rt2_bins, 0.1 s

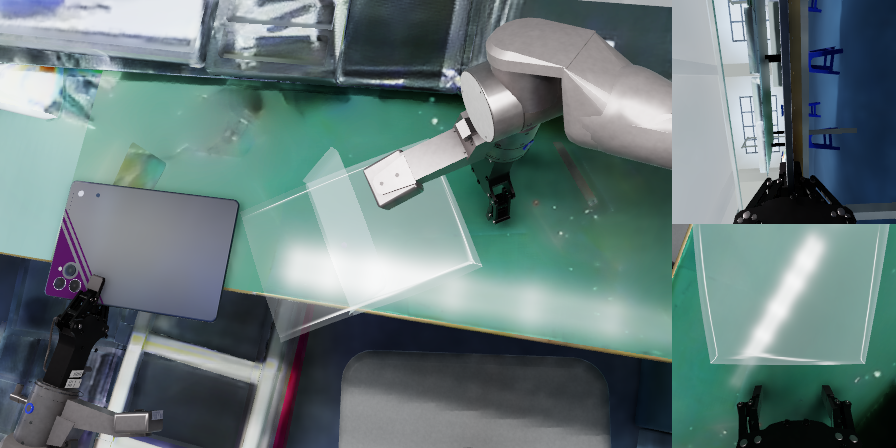R 395 -11 14, -4 10 -99, 92 38 0, 70. L 264 478 4, 96 -28 0, 1 0 -100, 7. Camera 147 3 850, 23 19 -96, 5 -98 -18

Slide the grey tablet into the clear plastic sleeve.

0 128 128 128 128 128 128 0 124 122 134 128 128 132 255
